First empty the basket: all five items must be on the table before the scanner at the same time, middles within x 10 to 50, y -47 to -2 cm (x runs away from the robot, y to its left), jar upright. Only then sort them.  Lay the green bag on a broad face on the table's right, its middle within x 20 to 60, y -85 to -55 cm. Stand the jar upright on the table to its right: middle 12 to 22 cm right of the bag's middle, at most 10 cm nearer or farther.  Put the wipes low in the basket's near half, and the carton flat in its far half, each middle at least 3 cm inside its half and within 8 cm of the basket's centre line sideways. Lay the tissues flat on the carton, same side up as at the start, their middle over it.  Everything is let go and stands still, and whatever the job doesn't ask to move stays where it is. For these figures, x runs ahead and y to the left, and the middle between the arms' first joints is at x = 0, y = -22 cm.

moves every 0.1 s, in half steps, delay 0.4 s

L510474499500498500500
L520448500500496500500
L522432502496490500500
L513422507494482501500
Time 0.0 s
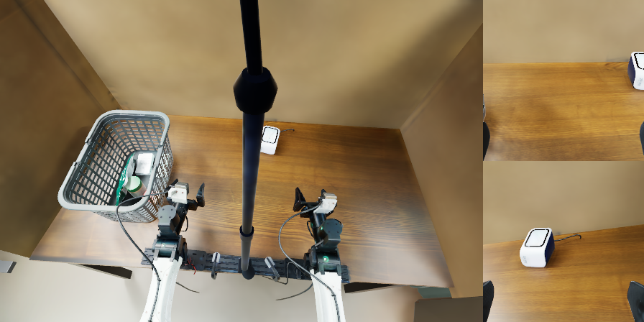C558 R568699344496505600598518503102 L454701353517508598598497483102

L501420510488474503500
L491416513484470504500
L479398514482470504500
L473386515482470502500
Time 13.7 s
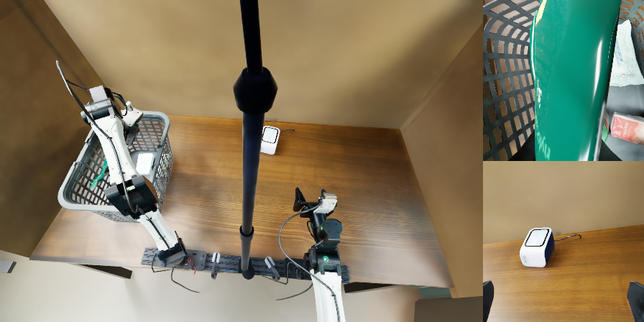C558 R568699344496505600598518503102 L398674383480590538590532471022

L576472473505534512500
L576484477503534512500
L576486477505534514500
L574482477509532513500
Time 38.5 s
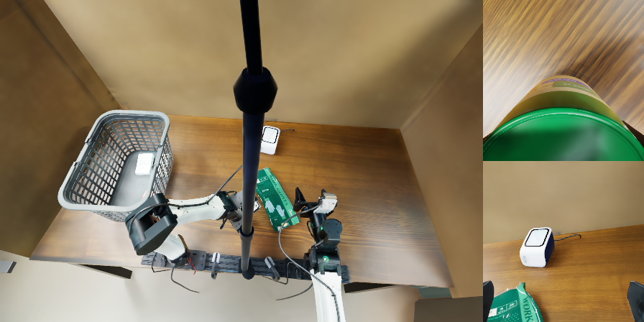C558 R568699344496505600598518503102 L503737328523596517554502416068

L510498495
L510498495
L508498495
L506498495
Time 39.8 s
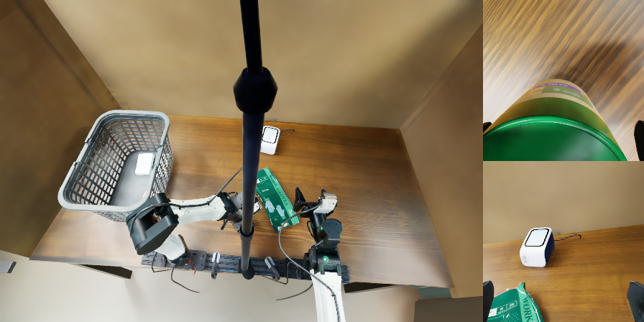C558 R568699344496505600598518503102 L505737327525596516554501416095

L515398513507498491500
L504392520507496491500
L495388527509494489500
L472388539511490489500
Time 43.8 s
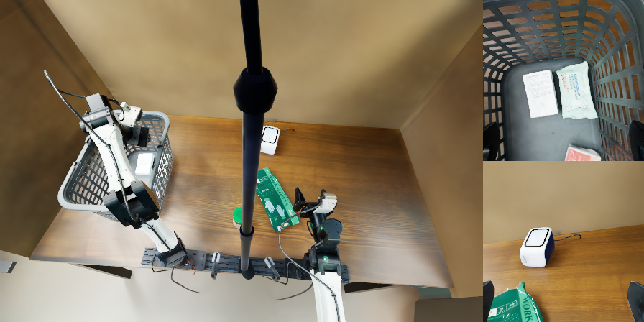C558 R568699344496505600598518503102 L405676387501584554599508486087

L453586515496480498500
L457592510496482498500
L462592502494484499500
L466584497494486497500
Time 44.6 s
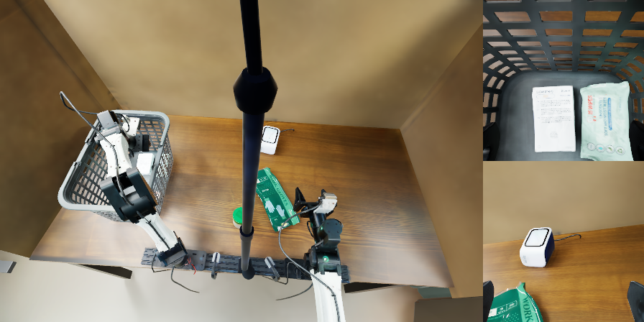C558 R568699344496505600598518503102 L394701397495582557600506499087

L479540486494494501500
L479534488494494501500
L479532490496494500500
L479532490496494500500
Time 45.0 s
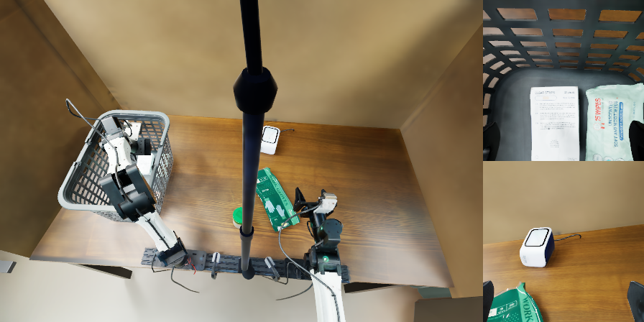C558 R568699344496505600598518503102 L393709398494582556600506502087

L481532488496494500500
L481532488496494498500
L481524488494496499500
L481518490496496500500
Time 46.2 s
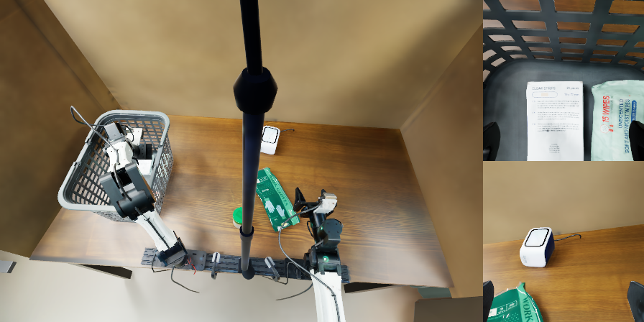C558 R568699344496505600598518503102 L392716397493583556600506503087

hold
hold
hold
hold
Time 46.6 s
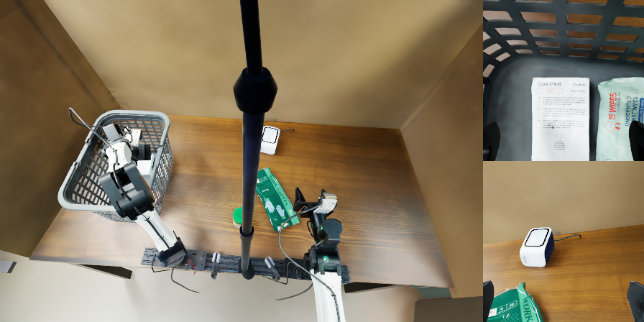C558 R568699344496505600598518503102 L391717396493583555600506504087

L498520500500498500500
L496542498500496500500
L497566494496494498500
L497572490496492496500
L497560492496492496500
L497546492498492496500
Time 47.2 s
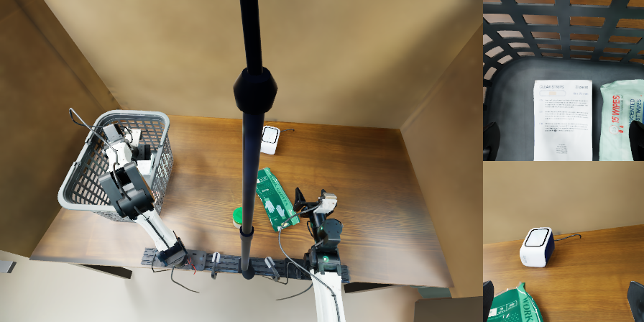C558 R568699344496505600598518503102 L390718397492583556600507504087

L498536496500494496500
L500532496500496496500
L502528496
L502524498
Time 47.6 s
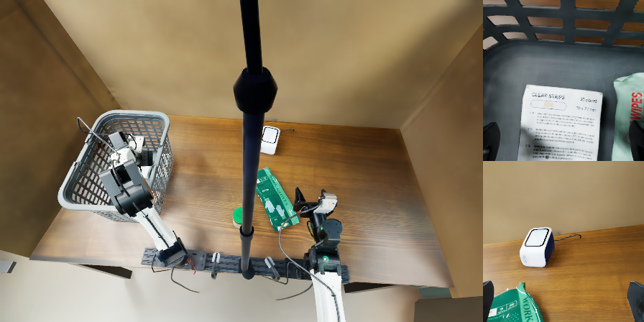C558 R568699344496505600598518503102 L389729396491583554600508506087

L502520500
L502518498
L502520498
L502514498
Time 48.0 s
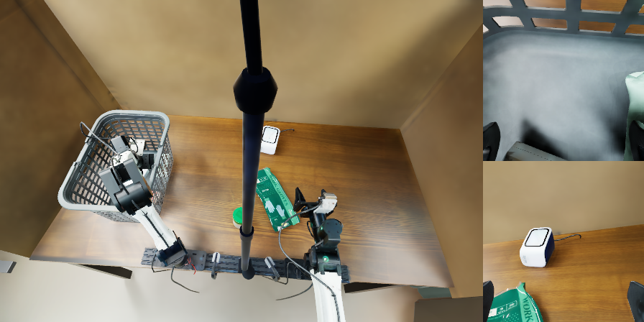C558 R568699344496505600598518503102 L389734396490583554599508507087

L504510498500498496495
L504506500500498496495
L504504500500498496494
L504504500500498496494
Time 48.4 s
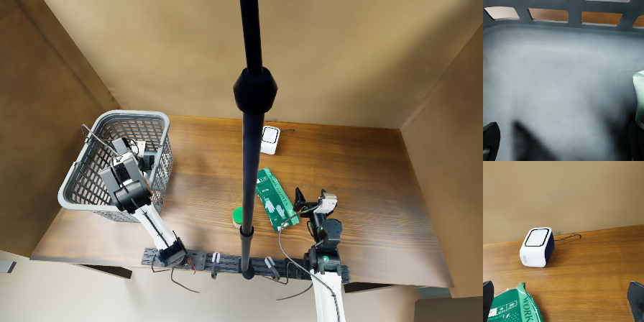C558 R568699344496505600598518503102 L388737396490583554599508507087

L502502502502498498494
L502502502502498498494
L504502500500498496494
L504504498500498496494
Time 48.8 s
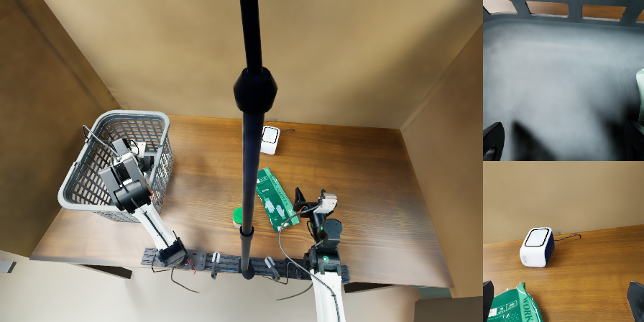C558 R568699344496505600598518503102 L388737396490584554599507507080

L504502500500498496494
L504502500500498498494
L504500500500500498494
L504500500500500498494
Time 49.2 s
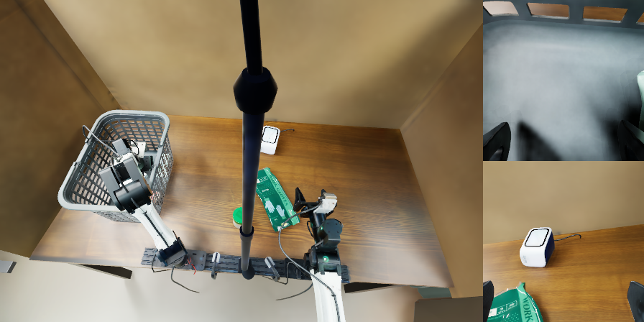C558 R568699344496505600598518503102 L388738396490583554599507507071

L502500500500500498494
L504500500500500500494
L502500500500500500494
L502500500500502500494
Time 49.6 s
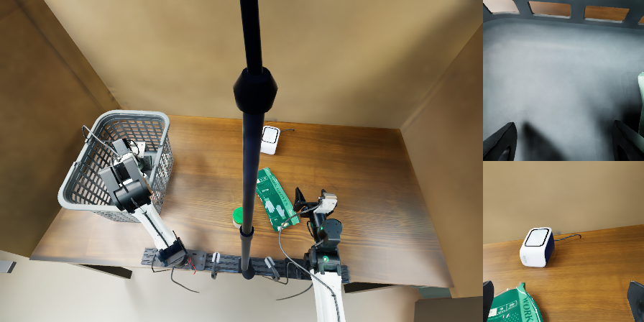C558 R568699344496505600598518503102 L388738396490583554599507508063

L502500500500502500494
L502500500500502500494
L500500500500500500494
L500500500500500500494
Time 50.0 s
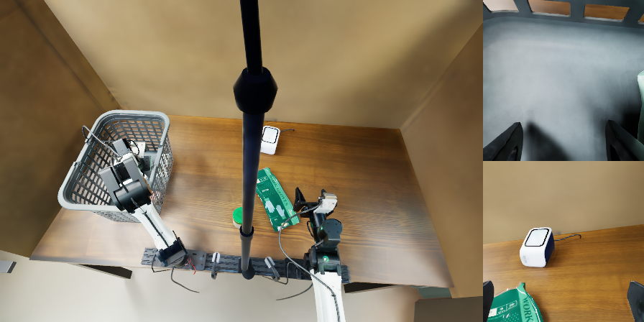C558 R568699344496505600598518503102 L388738396490584554599506509054

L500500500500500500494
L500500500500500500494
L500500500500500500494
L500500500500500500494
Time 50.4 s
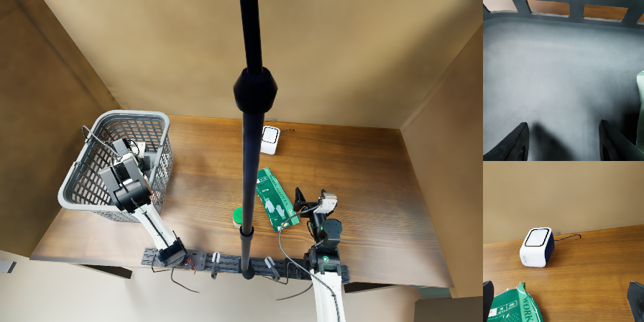C558 R568699344496505600598518503102 L389738396490584554599506508045

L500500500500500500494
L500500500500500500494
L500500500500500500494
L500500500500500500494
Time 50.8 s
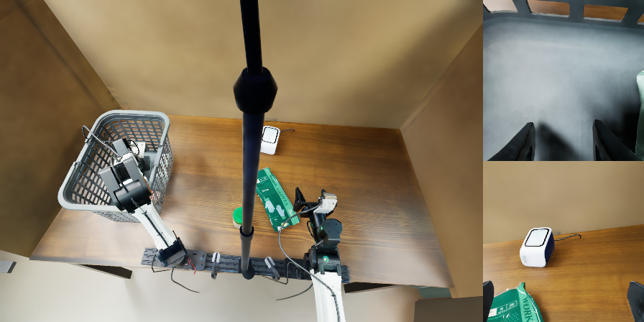C558 R568699344496505600598518503102 L389738396490584554599506508037

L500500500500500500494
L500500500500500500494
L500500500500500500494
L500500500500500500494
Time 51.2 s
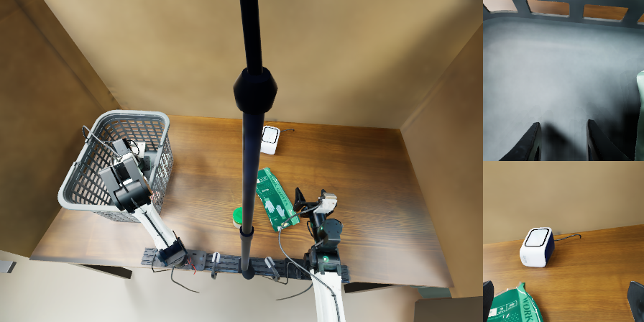C558 R568699344496505600598518503102 L389738396490584554599506508028

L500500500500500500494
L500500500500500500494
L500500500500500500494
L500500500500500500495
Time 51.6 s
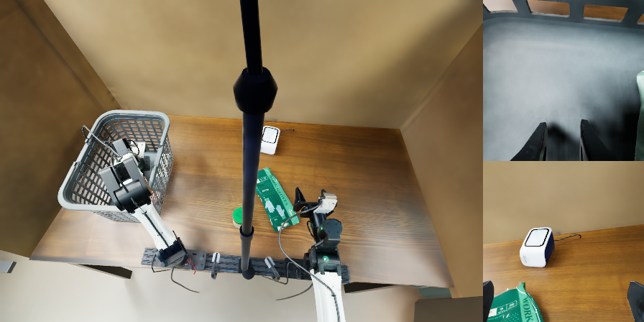C558 R568699344496505600598518503102 L389738396490584554599506508019

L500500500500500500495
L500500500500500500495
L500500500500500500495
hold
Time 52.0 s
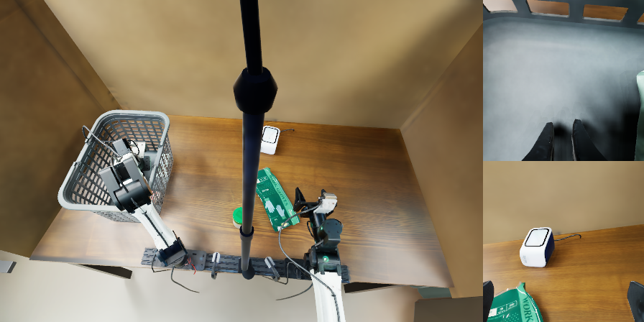C558 R568699344496505600598518503102 L389738396490584554599506508011

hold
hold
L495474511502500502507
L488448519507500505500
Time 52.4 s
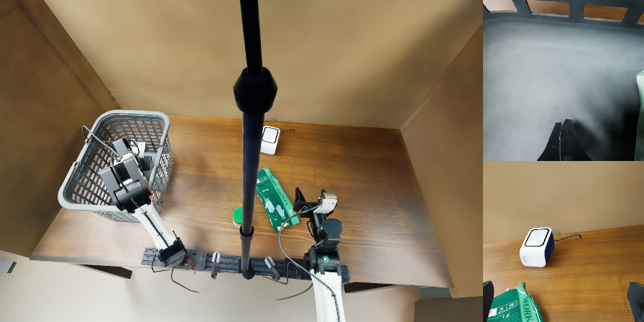C558 R568699344496505600598518503102 L389738396490584554599506508000

L486424523509500507500
L483402530513500509500
L482386522511500509540
L479368516511500511540
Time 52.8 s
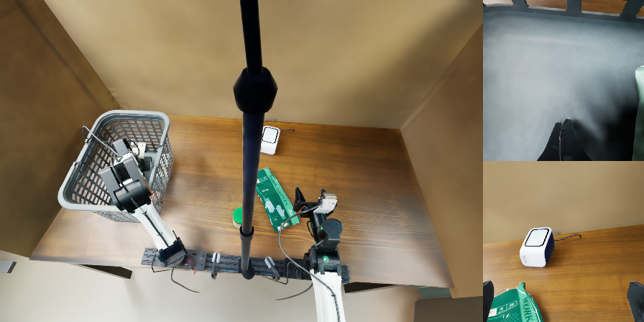C558 R568699344496505600598518503102 L389738395492585552600505508000

L467366495505502512540
L458376476499502512540
L450392465495504513540
L456410478500504516521
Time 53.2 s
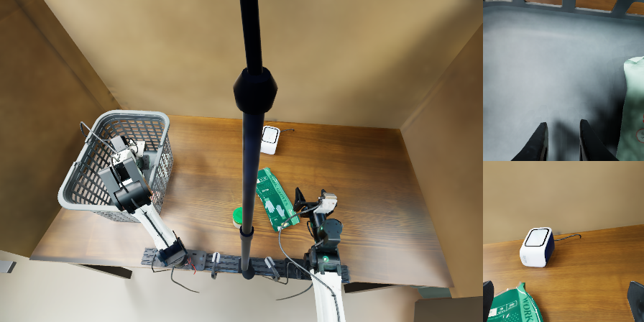C558 R568699344496505600598518503102 L390734393494588548600502508030

L462426484500504516507
L468440481497504514500
L468444479497504514500
L466450483499504514500
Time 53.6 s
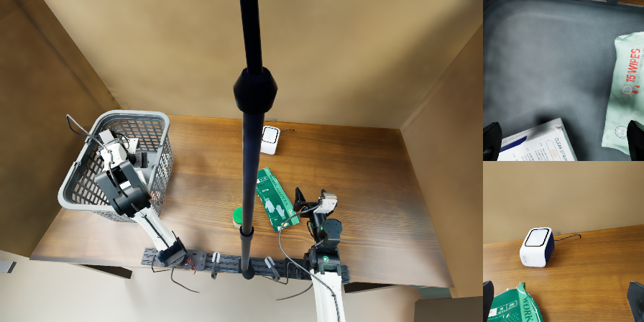C558 R568699344496505600598518503102 L388724386498592540600499508087

L469452487501504514500
L471454495503502514500
L474456496503502514500
L474456496503502514500
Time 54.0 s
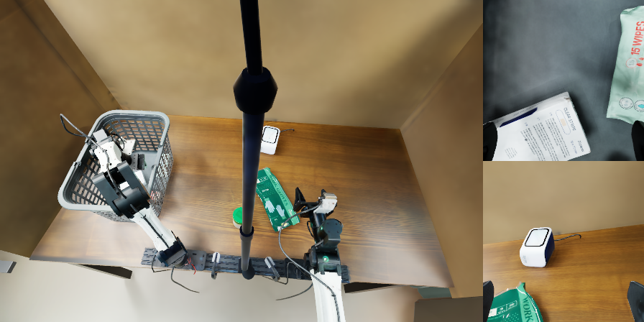C558 R568699344496505600598518503102 L386722381499595533600499506091

L473458495501502512500
L473458493501502512500
L472460501503502514500
L474464504505500514500
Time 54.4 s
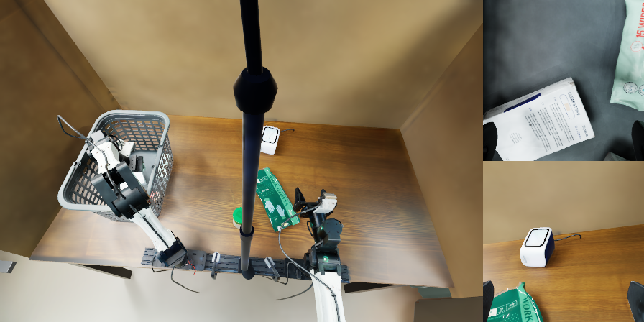C558 R568699344496505600598518503102 L386721378500596529600498505091

L477464508507500513500
L477464508507500511500
L479464508507500511500
L479464508507500511500
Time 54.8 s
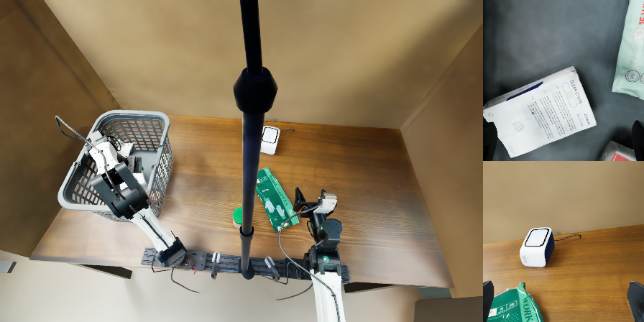C558 R568699344496505600598518503102 L385721376500596526600498505091

L482468506507500509500
L488474505505500508500
L492478503505500506500
L496484502
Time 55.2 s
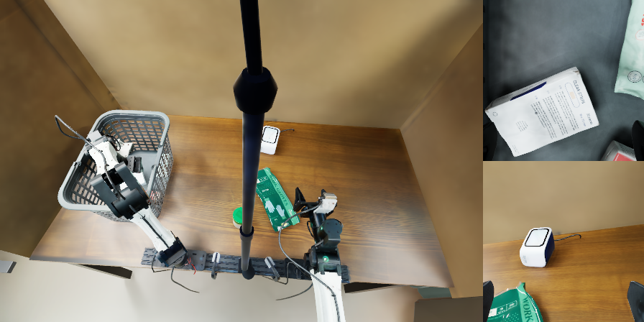C558 R568699344496505600598518503102 L384720376499596527600500505091

L498490500
L500496500
hold
hold
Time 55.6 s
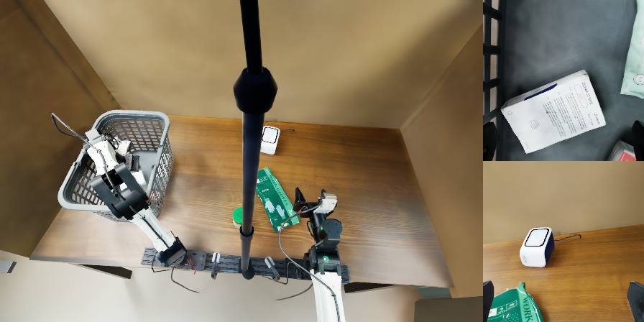C558 R568699344496505600598518503102 L382717377496596529600503505091

hold
L498496502497516508500
L494490505491530515500
L498498498486542517500
L501512494482548518500
L509530487475550516500
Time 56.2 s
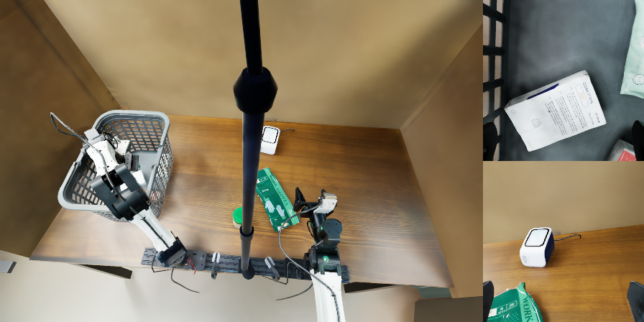C558 R568699344496505600598518503102 L382716377495596529600504504091

L513536487473552517500
L513540489473554515500
L513544485471554515500
L512548483469554513500
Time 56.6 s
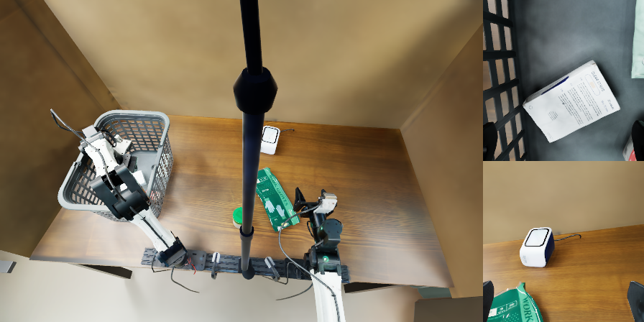C558 R568699344496505600598518503102 L380714375491596526598512487091

L514550483467554513500
L516554480465554511500
L516558478465554511500
L516562476463554512500
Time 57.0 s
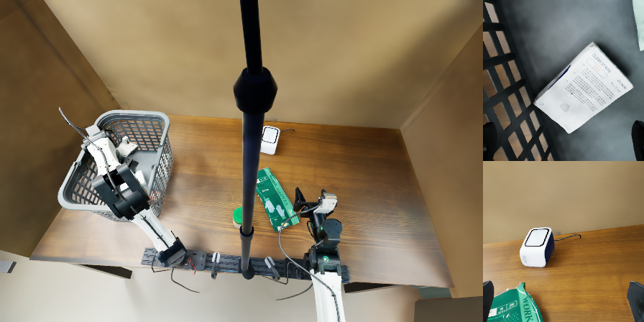C558 R568699344496505600598518503102 L380714373486597520590521462091

L514562477465554511500
L510558481467556511500
L508554481467556513500
L509572487469550511500
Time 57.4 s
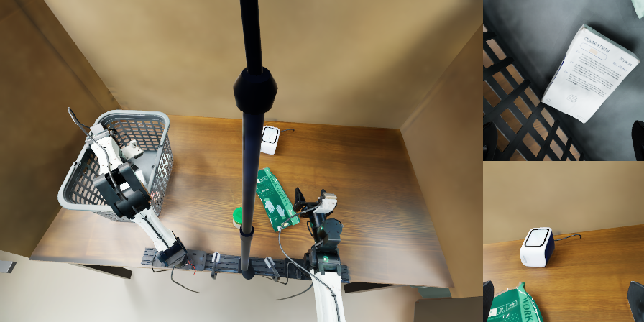C558 R568699344496505600598518503102 L379715372481597514576523439091

L511584489473542509500
L513590489474534504500
L517578486478522500500
L519578488480514496500
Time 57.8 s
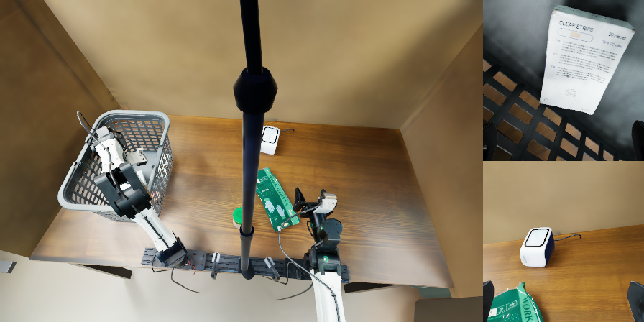C558 R568699344496505600598518503102 L378719370475596508556521420091

L521580490483510494500
L521582490483506492500
L523580488483506492500
L523576490485504491500
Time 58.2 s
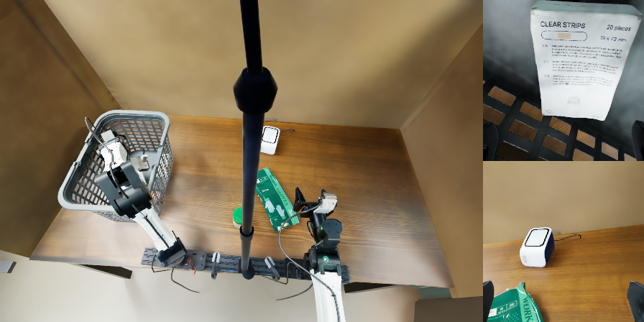C558 R568699344496505600598518503102 L376725370470595507543521412091

L523574490485504493500
L525574488485504491500
L525570488485504491500
L525564488485504491500
